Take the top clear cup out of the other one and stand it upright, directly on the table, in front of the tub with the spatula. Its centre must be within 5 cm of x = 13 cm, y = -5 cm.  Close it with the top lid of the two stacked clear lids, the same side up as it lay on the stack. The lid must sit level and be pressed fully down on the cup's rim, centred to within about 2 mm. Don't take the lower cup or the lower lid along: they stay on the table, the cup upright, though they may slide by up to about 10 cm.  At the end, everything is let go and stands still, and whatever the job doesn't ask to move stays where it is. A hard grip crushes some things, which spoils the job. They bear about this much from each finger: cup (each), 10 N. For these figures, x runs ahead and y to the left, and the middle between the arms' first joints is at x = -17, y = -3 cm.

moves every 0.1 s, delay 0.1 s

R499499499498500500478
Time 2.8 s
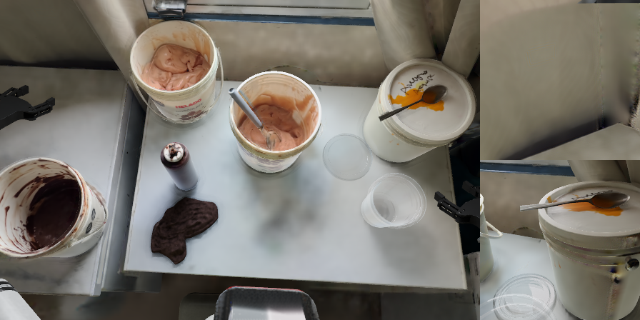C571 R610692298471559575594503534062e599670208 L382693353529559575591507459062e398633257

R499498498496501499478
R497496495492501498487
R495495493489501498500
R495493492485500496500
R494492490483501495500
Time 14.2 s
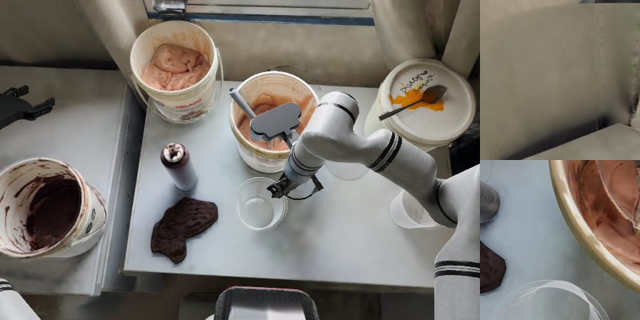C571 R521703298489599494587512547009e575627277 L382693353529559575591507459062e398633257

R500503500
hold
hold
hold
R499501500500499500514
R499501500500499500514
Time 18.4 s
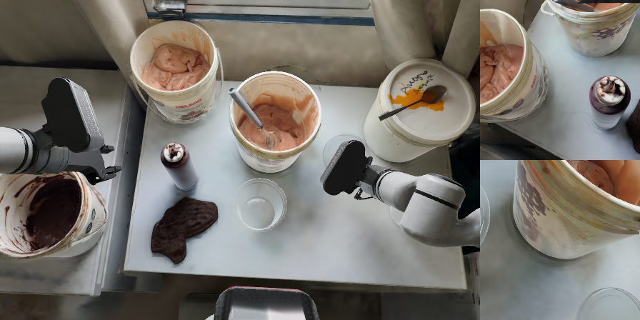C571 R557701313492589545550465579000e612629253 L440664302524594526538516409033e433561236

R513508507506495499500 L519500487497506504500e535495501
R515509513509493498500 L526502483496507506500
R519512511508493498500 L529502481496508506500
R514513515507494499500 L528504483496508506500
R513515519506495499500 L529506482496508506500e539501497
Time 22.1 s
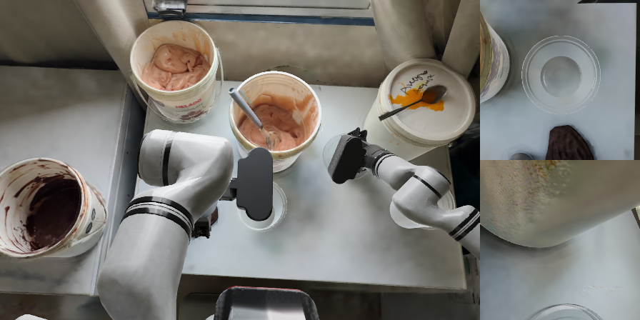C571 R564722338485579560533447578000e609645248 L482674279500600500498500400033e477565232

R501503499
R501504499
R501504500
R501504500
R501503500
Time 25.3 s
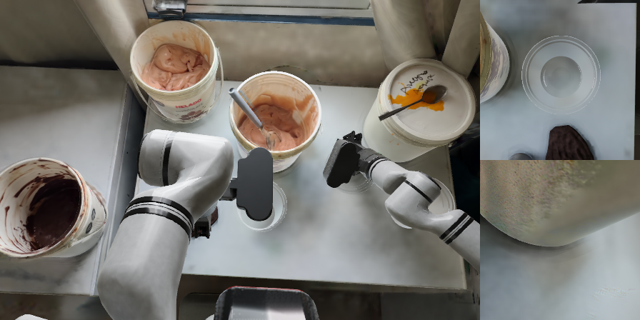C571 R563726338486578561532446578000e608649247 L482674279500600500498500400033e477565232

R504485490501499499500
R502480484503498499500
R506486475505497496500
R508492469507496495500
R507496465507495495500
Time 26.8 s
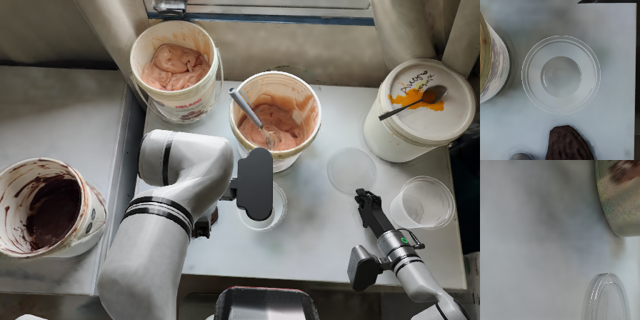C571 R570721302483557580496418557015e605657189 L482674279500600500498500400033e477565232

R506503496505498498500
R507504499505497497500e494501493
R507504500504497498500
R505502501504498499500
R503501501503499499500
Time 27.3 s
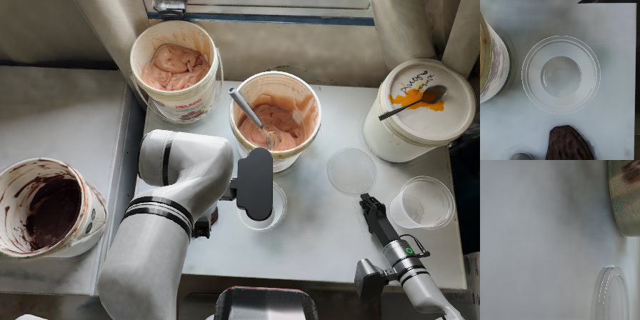C571 R573723300481551584489414550016e602657184 L482674279500600500498500400033e477565232

R501502501
R500503501
R500505501
R499503501
hold
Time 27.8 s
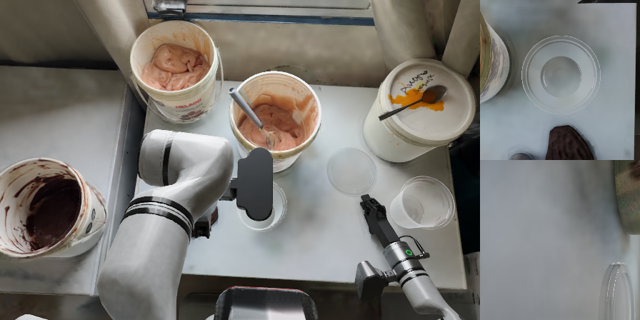C571 R574725300481550584489413549016e601658184 L482674279500600500498500400033e477565232

R499499501
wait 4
R500500501
R500502501
R500502500
R500502500
R500503500
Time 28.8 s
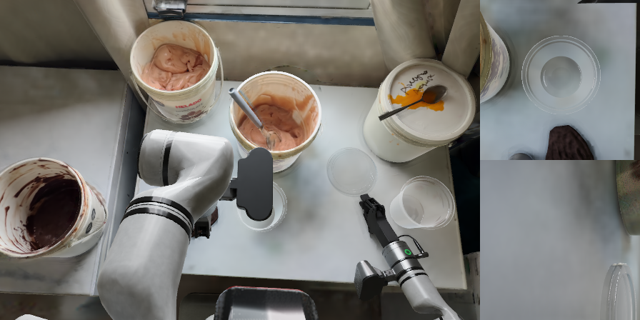C571 R574725300481550585489413548016e601658184 L482674279500600500498500400033e477565232

R500503500
R500500500
R500500500
hold
hold
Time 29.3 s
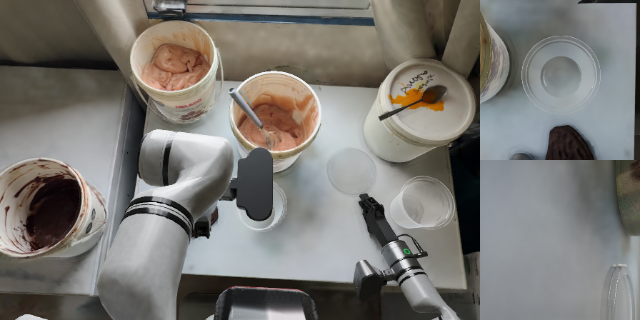C571 R573725301480549585489413548016e601659184 L482674279500600500498500400033e477565232

R498501505
R496501510
R497501508
R499501507
R500501507
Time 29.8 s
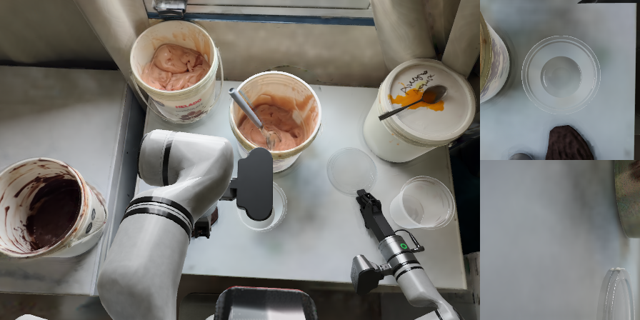C571 R572725304480549585488413548016e601661187 L482674279500600500498500400033e477565232

R500501507
R500501506
R500501504
R501501503
R501501503
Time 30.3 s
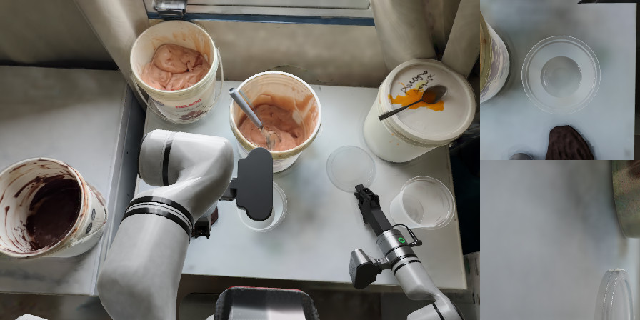C571 R571725306480549585488413548016e601662189 L482674279500600500498500400033e477565232

R501499502500500500491e495503498
R501497501500500500491e495503497
R501498500500502504500
hold
hold
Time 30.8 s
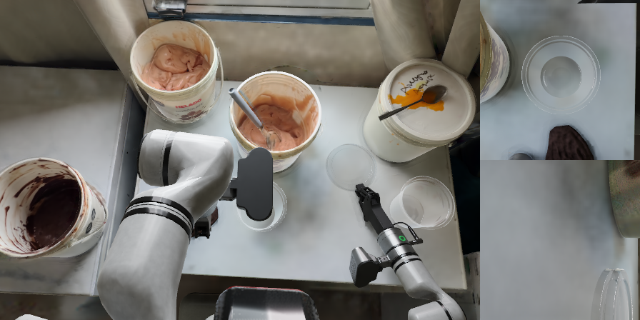C571 R571724307480549585488413547010e600663189 L482674279500600500498500400033e477565232

hold
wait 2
R500497500
R500493500
R498482499
R497473497
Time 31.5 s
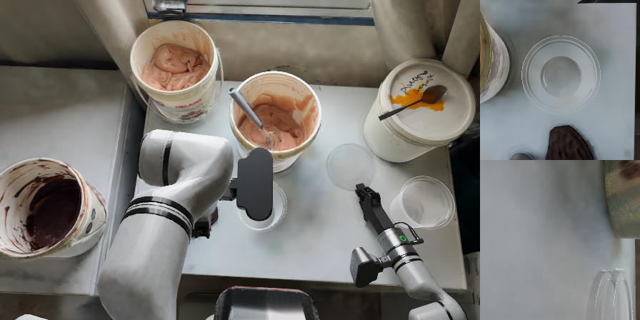C571 R571722307480548585488413547010e600662188 L482674279500600500498500400033e477565232

R495465494
R494463491
R495472493e495497489
R497483495e495500493
R498493497
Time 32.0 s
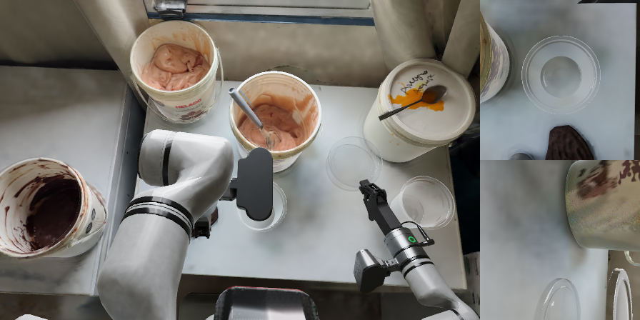C571 R568706305480548585488412547010e600659183 L482674279500600500498500400033e477565232

R500497500
hold
hold
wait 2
R499498499499499500500
R498496497499497500500
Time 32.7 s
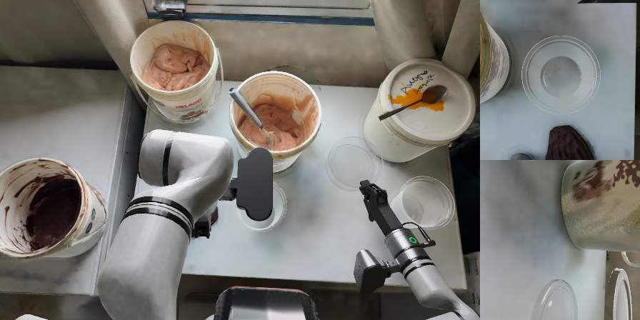C571 R567704304480549585489413548010e601657183 L482674279500600500498500400033e477565232

R495491493500492499500
R493487490499488499500
R492483487499484498500
R491481485499482497500
R489484484498482497500
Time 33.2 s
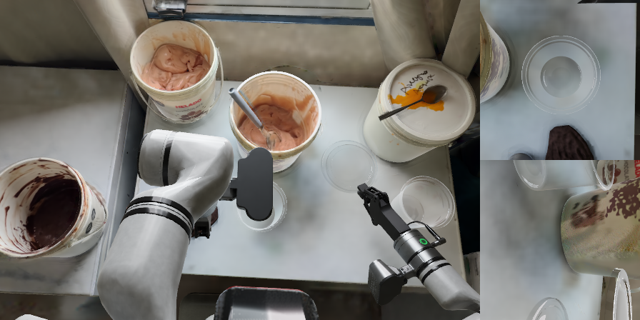C571 R563698299464550579480413546010e614639189 L482674279500600500498500400033e477565232

R486485484498481497500
R482488484499481497500
R479490485500481497500
R474493484500481497500
R472493484500480497500
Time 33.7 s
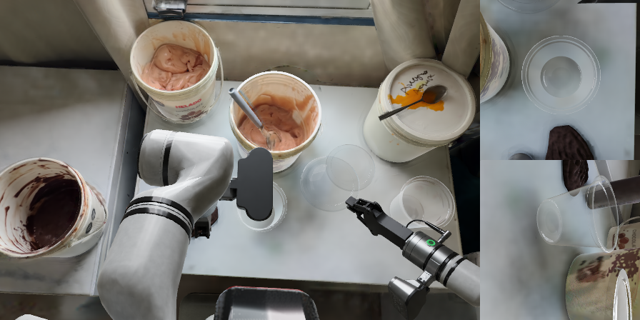C571 R553693290442554561463416540010e623610210 L482674279500600500498500400033e477565232

R469495485500482498500
R468495488501483498500
R465498491500486499500
R463500495500488499500
R476500497500493499500
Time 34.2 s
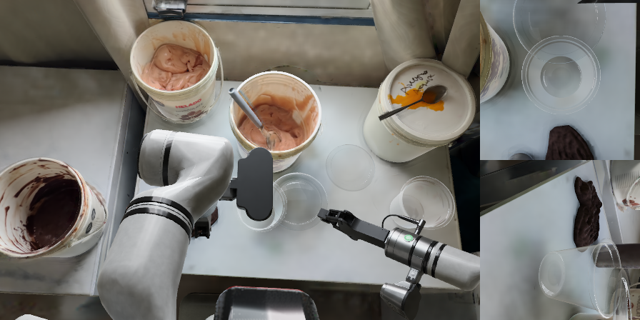C571 R538692284429557542451418529010e622604224 L482674279500600500498500400033e477565232

R478501499501495500500
R477504501500496500500
R473502500500496500500
R484501500
R487500500499498501500
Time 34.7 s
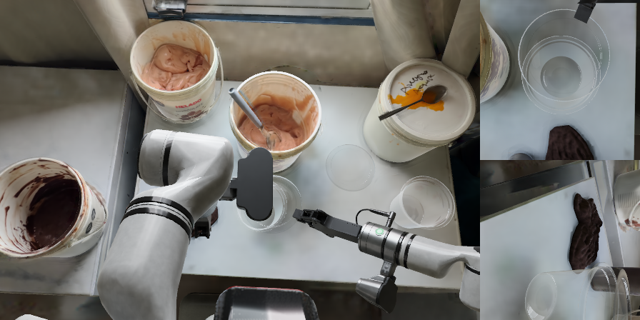C571 R526693284427558537448418525009e622610232 L482674279500600500498500400033e477565232

R487502501
R487501501500498500500
R489501500
R491501499
R493500499500499500500
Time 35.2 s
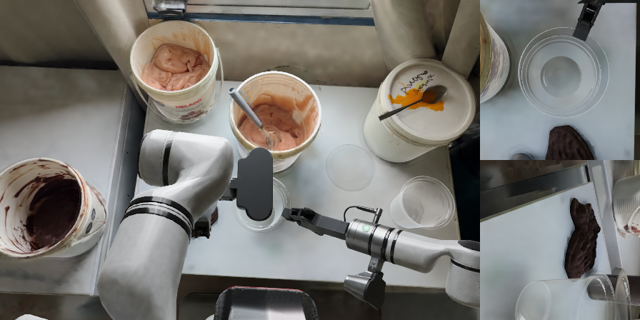C571 R521693285426558535447418524009e621613237 L482674279500600500498500400033e477565232

R494500499
R494501500
R493501500499499501500
R494500500
R497500500
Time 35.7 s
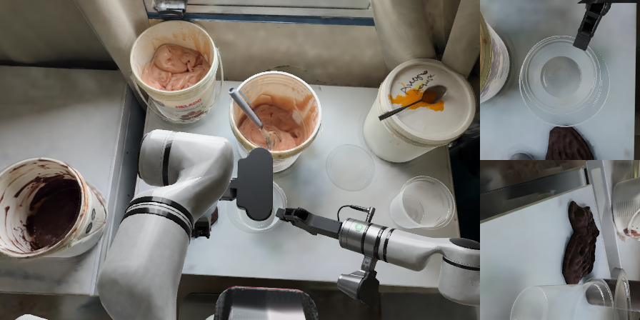C571 R518694285426558534447418524009e620615239 L482674279500600500498500400033e477565232

hold
hold
hold
R502503501
R505506503
R505507503
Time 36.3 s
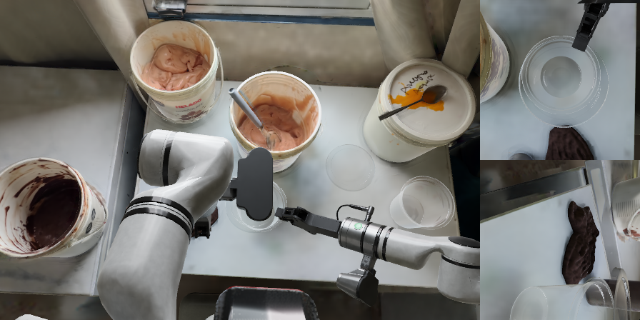C571 R518694285425558533448418524009e620615239 L482674279500600500498500400033e477565232

R503506502
R502505501
R502505501
R503505499
R503504498
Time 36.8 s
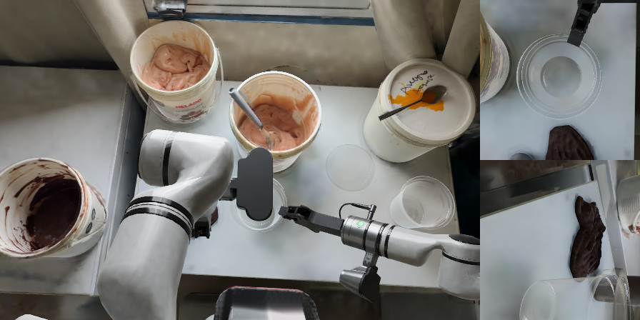C571 R520698286425558533448418524009e620616240 L482674279500600500498500400033e477565232

R502503498
R501502499
R502501499
R502501499
R502501499
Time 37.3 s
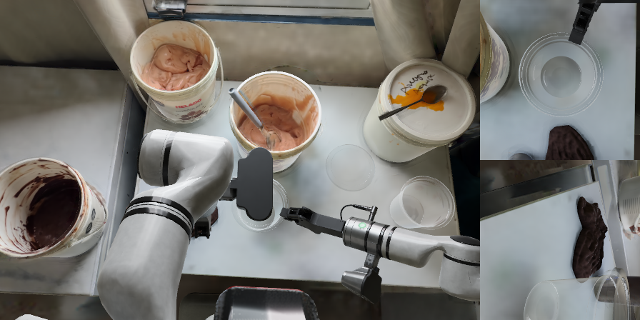C571 R521698286425557533448418524009e620617239 L482674279500600500498500400033e477565232

hold
hold
hold
R501500500501499499508
R502499499501499499508
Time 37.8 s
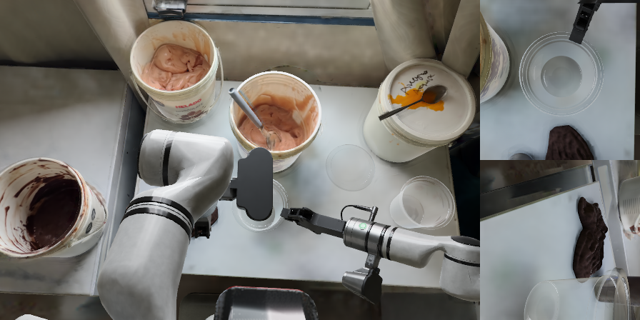C571 R521699286425557533448418524010e620617239 L482674279500600500498500400033e477565232

R501499500500500500506
hold
R505499497
R510499495
R509496497
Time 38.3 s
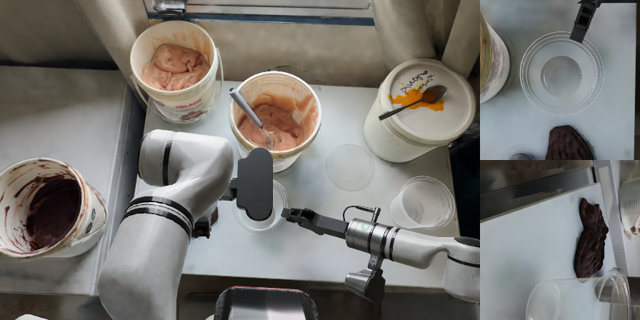C571 R523698285425557533448418523017e620615239 L482674279500600500498500400033e477565232

R504490499
R496487501499498496483
R492488504498496493483
R485493508498493489493
R481498510498492486500
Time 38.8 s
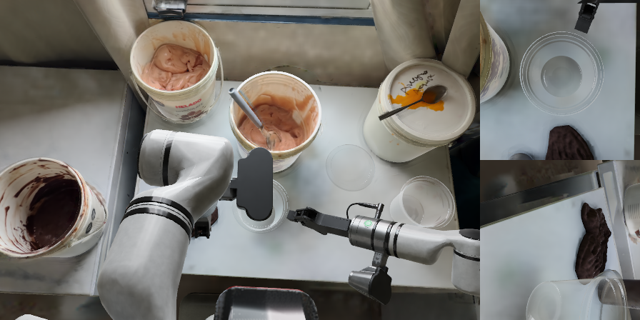C571 R523695284429564528441423525000e616605243 L482674279500600500498500400033e477565232

R476498510502493487500
R483497506503496494500
R493499499
hold
hold
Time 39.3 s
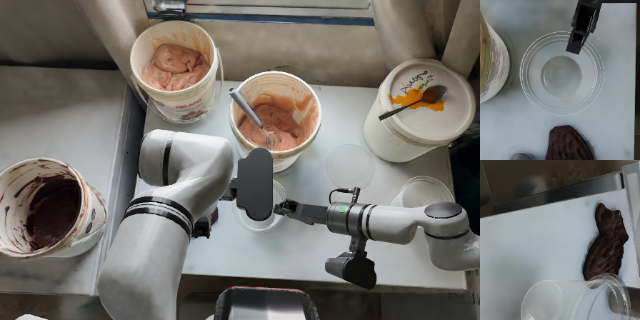C571 R517695287436573524430432521000e605596255 L482674279500600500498500400033e477565232

hold
R500501500
R500503500
R500504500
R500504500
R500504500
R500504500
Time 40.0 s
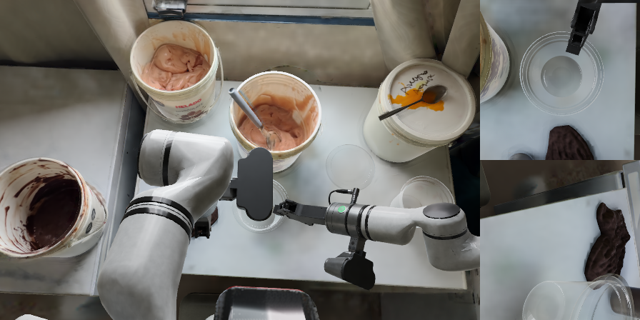C571 R516696287436573524430432522000e605597255 L482674279500600500498500400033e477565232

R500503500
R500503500
R500503500
R500503500
R500503500
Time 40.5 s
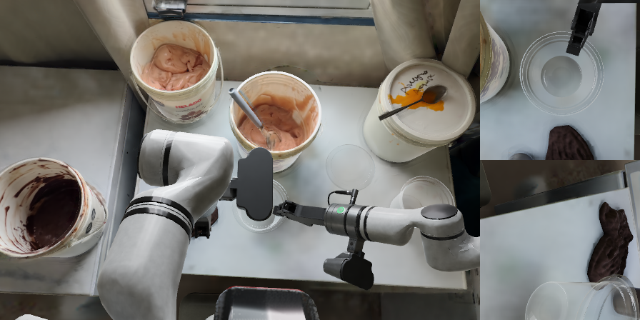C571 R516698287436573524430432522000e606599256 L482674279500600500498500400033e477565232

R500502500
R500502500
R500503501
R500503501
R500503500
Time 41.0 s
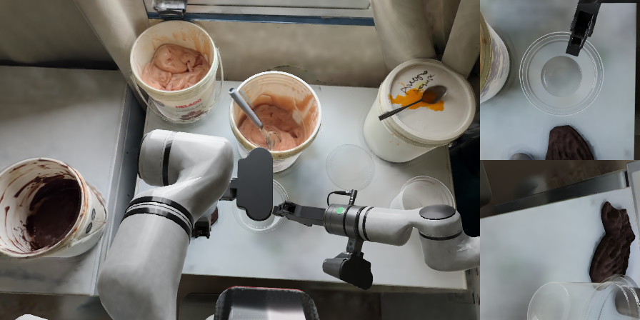C571 R516699287436573524430432522000e606601256 L482674279500600500498500400033e477565232

R500502500
R500503500
R500503500
R500503500
R500502500
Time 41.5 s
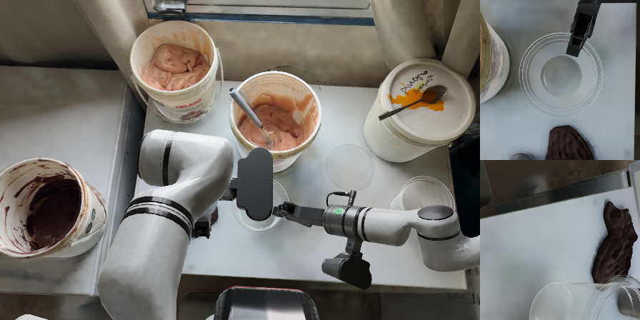C571 R516700287436573524430432522000e607602256 L482674279500600500498500400033e477565232

R500502500
R501503500
R501504500
R501503500
R500500500
